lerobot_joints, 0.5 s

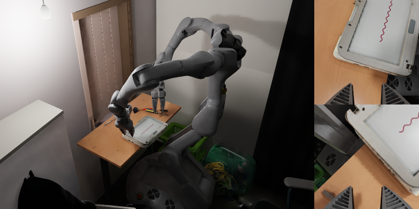R joints 9 -41 -137 -102 18 -12 37, 401 -145 67, -6 16 -98, 82 57 4, 42. L joints -25 56 154 -97 -48 4 -32, 451 232 132, 4 -38 -92, -100 -5 -2, 42. Camera -235 1462 1308, 31 -77 -56, -93 -37 0
{"right_j1.pos": 8.6, "right_j2.pos": -41.1, "right_j3.pos": -137.2, "right_j4.pos": -102.4, "right_j5.pos": 18.2, "right_j6.pos": -12.4, "right_j7.pos": 37.4, "right_grip.pos": 35, "left_j1.pos": -25.0, "left_j2.pos": 55.9, "left_j3.pos": 153.7, "left_j4.pos": -97.4, "left_j5.pos": -47.6, "left_j6.pos": 4.0, "left_j7.pos": -32.3, "left_grip.pos": 35}

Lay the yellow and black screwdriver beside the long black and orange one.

{"right_j1.pos": 8.7, "right_j2.pos": -38.8, "right_j3.pos": -138.9, "right_j4.pos": -92.7, "right_j5.pos": 9.5, "right_j6.pos": 5.9, "right_j7.pos": 39.9, "right_grip.pos": 37, "left_j1.pos": -27.0, "left_j2.pos": 60.9, "left_j3.pos": 153.9, "left_j4.pos": -96.7, "left_j5.pos": -49.6, "left_j6.pos": 1.6, "left_j7.pos": -34.4, "left_grip.pos": 36}
